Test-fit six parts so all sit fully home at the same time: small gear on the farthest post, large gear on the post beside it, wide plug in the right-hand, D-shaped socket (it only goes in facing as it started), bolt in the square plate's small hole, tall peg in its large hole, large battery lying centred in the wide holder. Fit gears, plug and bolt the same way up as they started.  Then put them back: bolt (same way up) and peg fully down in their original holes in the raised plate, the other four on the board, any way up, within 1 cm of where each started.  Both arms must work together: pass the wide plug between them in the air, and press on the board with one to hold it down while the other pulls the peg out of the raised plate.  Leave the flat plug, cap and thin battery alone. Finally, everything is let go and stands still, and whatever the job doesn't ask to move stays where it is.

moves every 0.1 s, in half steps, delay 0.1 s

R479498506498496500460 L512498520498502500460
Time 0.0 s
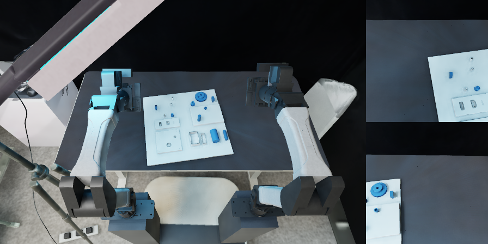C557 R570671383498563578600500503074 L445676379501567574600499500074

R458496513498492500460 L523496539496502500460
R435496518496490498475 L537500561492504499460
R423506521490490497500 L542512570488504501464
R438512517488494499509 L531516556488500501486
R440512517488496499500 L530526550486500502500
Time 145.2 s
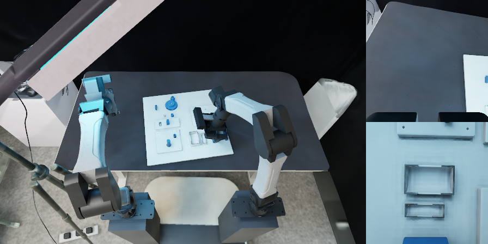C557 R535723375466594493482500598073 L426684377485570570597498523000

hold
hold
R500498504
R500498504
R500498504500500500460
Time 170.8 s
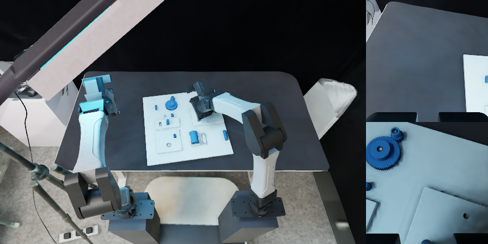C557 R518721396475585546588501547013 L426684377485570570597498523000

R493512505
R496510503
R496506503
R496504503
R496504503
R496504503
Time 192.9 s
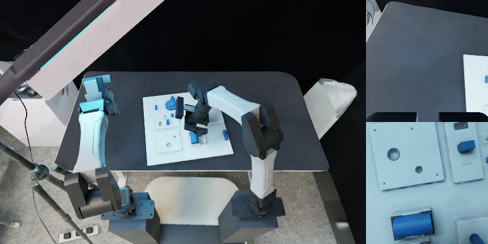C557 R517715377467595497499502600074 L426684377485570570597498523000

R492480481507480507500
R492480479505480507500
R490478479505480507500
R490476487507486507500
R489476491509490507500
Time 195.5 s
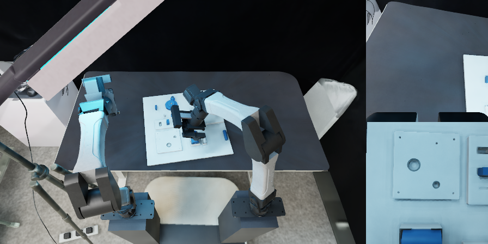C557 R512717373463593497482496598074 L426684377485570570597498523000

R501542490491504493500
R501540490491504493500
R503536492491504493500
R505532495491504493500
R507530495493504493500
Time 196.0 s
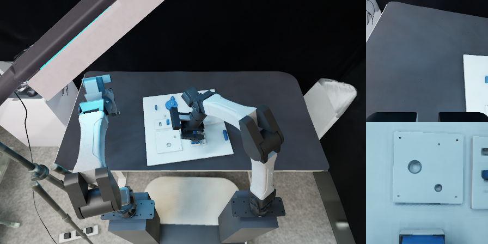C557 R511719373463593497482496598074 L426684377485570570597498523000

R506528497493504495500
R506528497493504495500
R506526497493504495500
R506522497493504495500
R504514498496504498500
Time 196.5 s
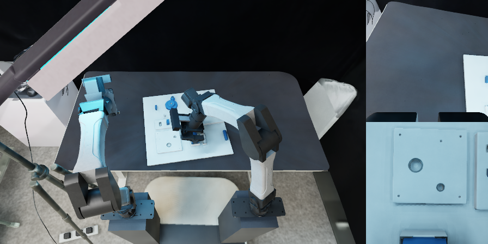C557 R511721372465593495482498598074 L426684377485570570597498523000

R504504500
hold
hold
hold
R500500502500500500460
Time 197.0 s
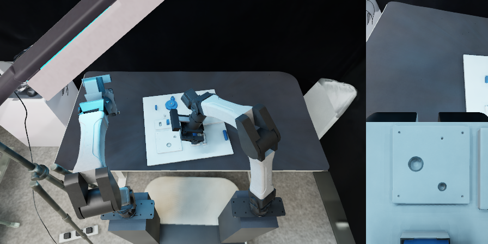C557 R511723372465594494483500599074 L426684377485570570597498523000

R500500502500500500460
R500494500502500502460
R500488500504500502460
R500484500504498502460
R500478500505498505460
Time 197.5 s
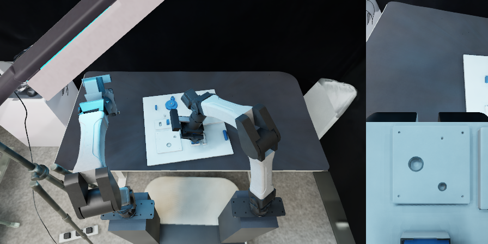C557 R511723372465594494484500599055 L426684377485570570597498523000

R500472500507500505490
R500466500507498505490
R500462500509498505490
R500458502509500507490
R495440509513500510490
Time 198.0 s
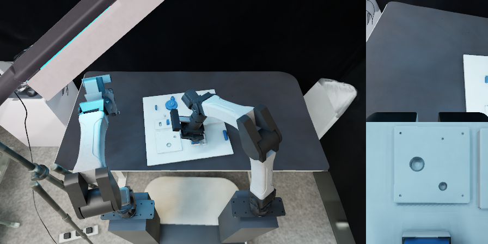C557 R511722371465593495484499599055 L426684377485570570597498523000

R488426517515498510490
R486414518513498510490
R481402524515498512490
R486416516513498510490
R496438503507498505490
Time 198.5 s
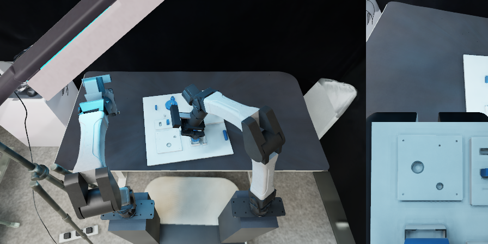C557 R511714372464593496484498599055 L426684377485570570597498523000

R500456500505498505490
R497462506507500505490
R504450517511500507490
R513440524513500508490
R541440531513498508490
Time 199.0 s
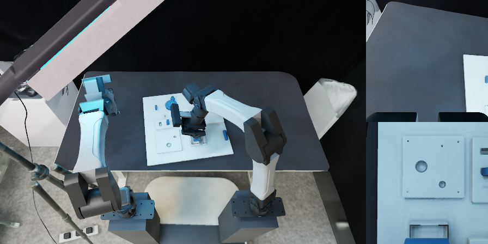C557 R513712370465594494484500599055 L426684377485570570597498523000

R562444538513498508490
R572452535513496508490
R570476521507494505490
R568502504502492502490
R565518494498490500490
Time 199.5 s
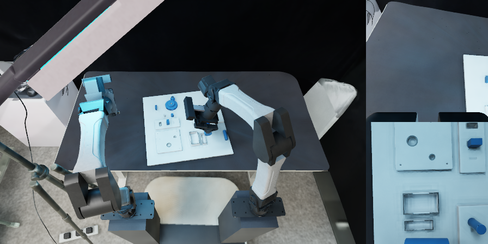C557 R526709375465594497487499599055 L426684377485570570597498523000

R547528496500490500490
R526526501504492502490
R511524505506492503490
R507516505504494502490
R505514505
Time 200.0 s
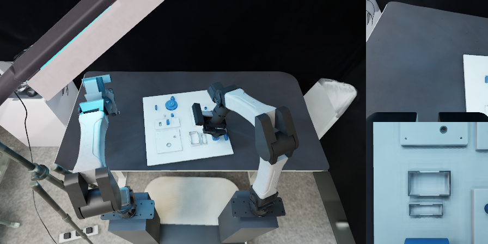C557 R534717374466594493484502599055 L426684377485570570597498523000

R503516504
R502518504
R502518502
R502514502
R504510500
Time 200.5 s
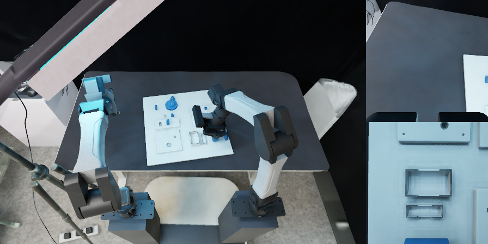C557 R534720374466594494483500599055 L426684377485570570597498523000

R502508502
R502508502
R502508504
R502508502
R502508502
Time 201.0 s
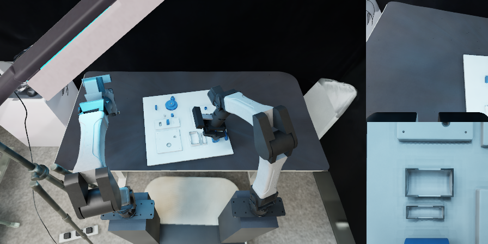C557 R534722374466594494483500599055 L426684377485570570597498523000

R502506502
R502504502
R502502502
R502502502
R502500504
R502500504
R502500504
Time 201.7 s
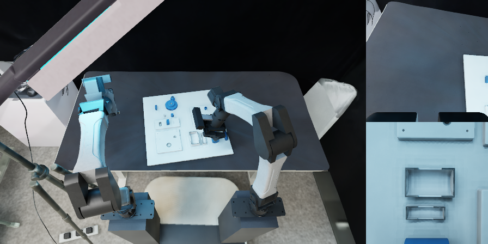C557 R534723374466594494483501599055 L426684377485570570597498523000

hold
hold
hold
hold
R500500500500500500520
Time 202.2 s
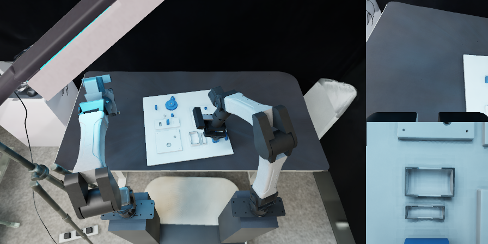C557 R534723374466594493482500598055 L426684377485570570597498523000

R498498500500500500520
R498498500500500500519
hold
R496488503502500500500
R495480507504500502500
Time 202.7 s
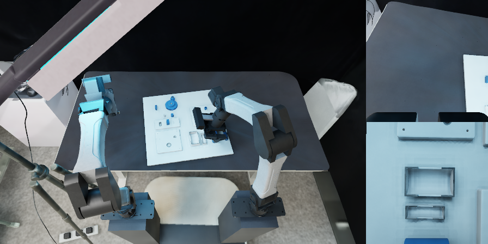C557 R534723374466594493482500598074 L426684377485570570597498523000

R492460513508500503500
R489442521510500503500
R487430523511500505500
R489426521511500505500
R493438509508502503500
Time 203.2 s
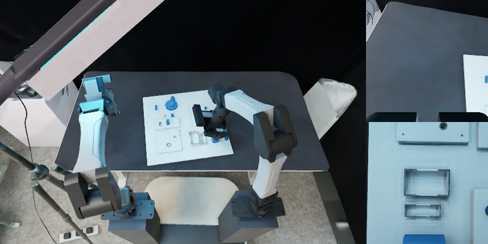C557 R534719375466594493482501598074 L426684377485570570597498523000

R492446503505504505500
R471452525507518509500
R448454550510534513500
R434460567510544517460
R428478564506548517460
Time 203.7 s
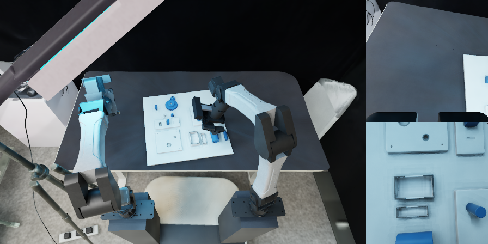C557 R531712381462592500491497600067 L426684377485570570597498523000

R443490535499538512470
R444490533497538512492
R438484547500542514508
R444482544503534512500
R445484542501536512500
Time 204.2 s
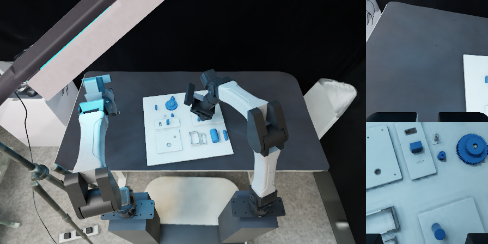C557 R521712392455589513516494599029 L426684377485570570597498523000

R442484549503542512500
R448484544503536510500
R449486542501538510500
R441484551503542512500
R448486546505536511500
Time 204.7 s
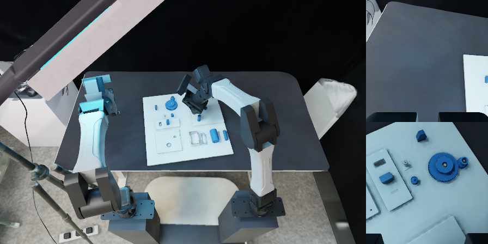C557 R513712400453585522535495594029 L426684377485570570597498523000

R446486544503538510500
R443486552503542510500
R448484546505536511500
R446486546505540511500
R444486550505542513500
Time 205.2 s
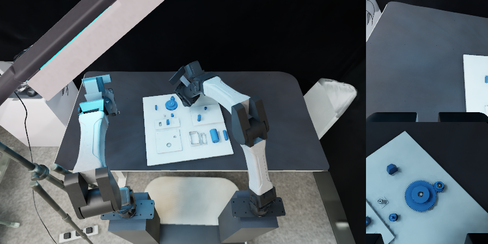C557 R502712411453581536557496582029 L426684377485570570597498523000

R448486546505536511500
R455496537503534510500
R459500535503532510500
R460502533505530511500
R462500528503526508500
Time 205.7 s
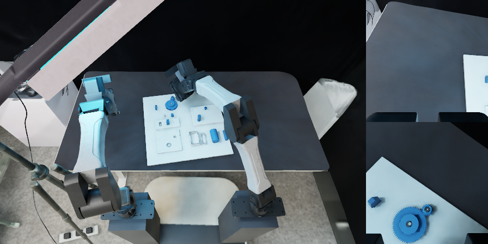C557 R495713419457577546571498571029 L426684377485570570597498523000

R470496517503520506500
R474496511503518506500
R477496509505516505500
R479504506503514504500
R479510504502514504500
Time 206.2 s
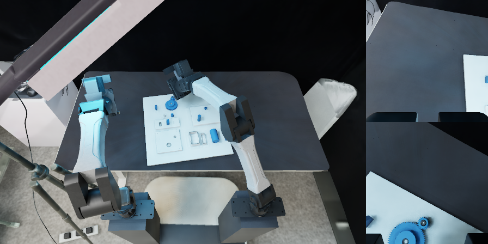C557 R492715424460575553579499561029 L426684377485570570597498523000

R482516500500514504500
R484520498500512502500
R485518494500510500500
R487516488498506500500
R490516487
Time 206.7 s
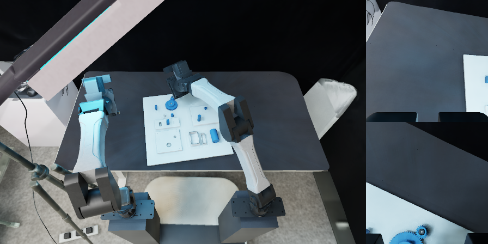C557 R491716426461572557583500556029 L426684377485570570597498523000

R492516487
R490514487
R492514487
R491512489
R493506493
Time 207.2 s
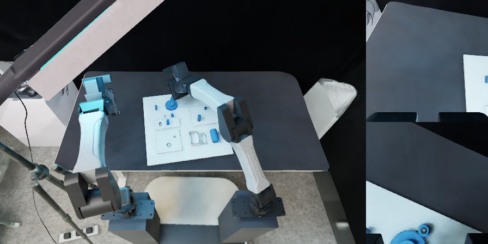C557 R490717425462573557583500555029 L426684377485570570597498523000

R498502498
hold
hold
hold
R490498517502500500500
R480494534506500503500
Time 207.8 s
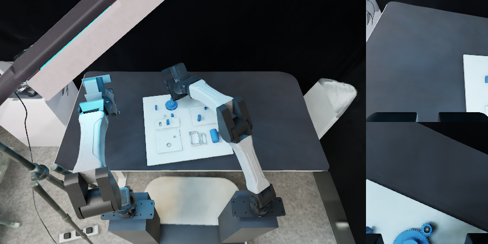C557 R489718425462573557584500555029 L426684377485570570597498523000

R475494543507500505500
R475488541507500505500
R482478530506500503500
R489482521
R492488515502500502500
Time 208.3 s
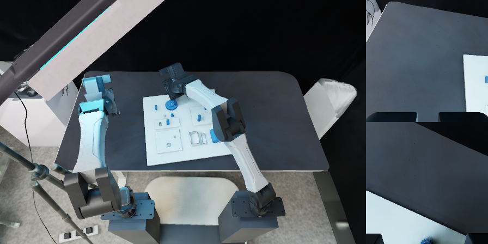C557 R486722430463573557584500555029 L426684377485570570597498523000

R494492513
R495496511
R497496508502500500500
R497494508
R497496508
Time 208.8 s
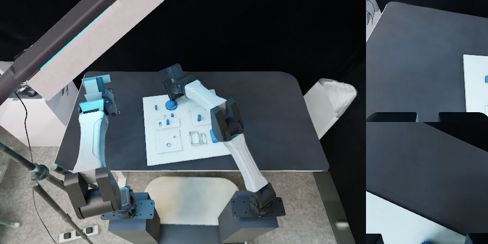C557 R486724430463574556584500554029 L426684377485570570597498523000

R495496507
R497496508
R498498504
hold
hold
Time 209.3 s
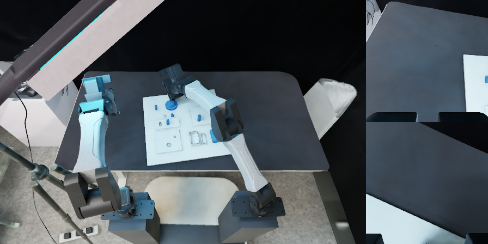C557 R485725431463573557584500554029 L426684377485570570597498523000

R500496502
R500494502
R500494502
R500494502
R500494502
R500494502
R500496502
R500496502
R498496502
R500496502500500500471
R500498502500500500471
R502492502502500500486
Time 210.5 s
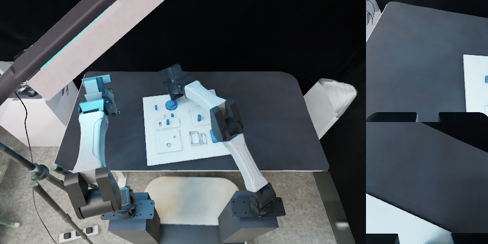C557 R485725431463574557584500554013 L426684377485570570597498523000

R502486502502500502488
R502480502502500502488
R502474500504500502488
R500466502
R502462500
R502456500506500503490
R502448500505500505490
R497422508511500507490
R492396515515500510490
R490376517517500510490
R489358521519500512490
R495390509511500507490
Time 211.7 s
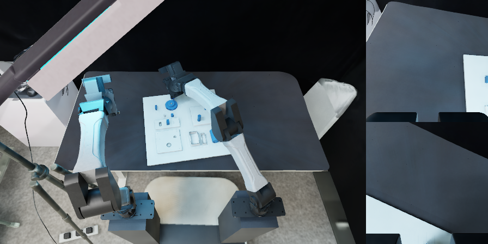C557 R485720432463573558584500554013 L426684377485570570597498523000

R504426498504500502490
R507460493
R507476493
R527468489500504500490
R553458482498506500490
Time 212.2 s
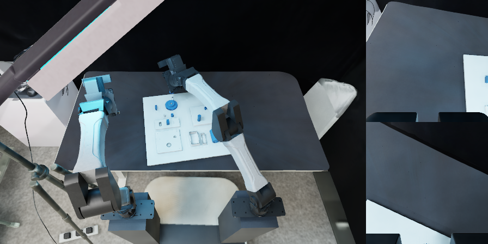C557 R485713431462572558584500554013 L426684377485570570597498523000

R571442478502508502490
R587432484507510505490
R596434485507510505490
R593464481506510503490
R585494476502508502490
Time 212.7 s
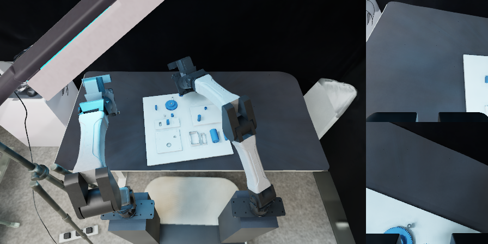C557 R498711427466573559587500550013 L426684377485570570597498523000

R574512473500506500490
R555524478498506500490
R536520486
R521510492503504504490
R517498494
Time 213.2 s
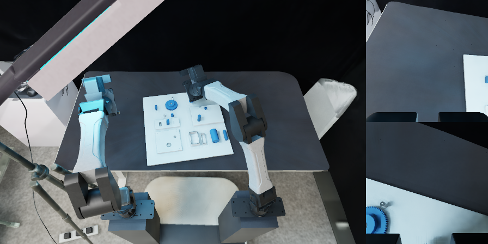C557 R509720424470575560589499545013 L426684377485570570597498523000

R515494496
R514492498
R512492499502504502490
R512494497
R512496497
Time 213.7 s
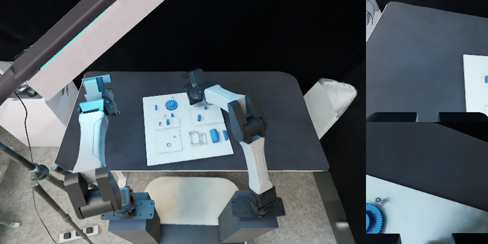C557 R509724423470574560589499545013 L426684377485570570597498523000

R512498497
R513500495
R513502495
R512502497
R513506495
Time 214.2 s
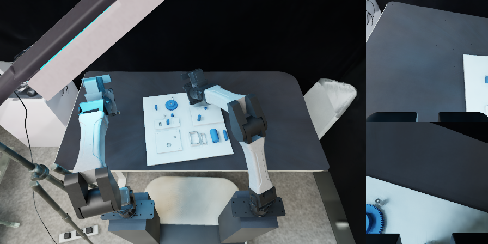C557 R509724423470573561589499545013 L426684377485570570597498523000

R513508495
R513508493
R513508493
R513506493
R513506495
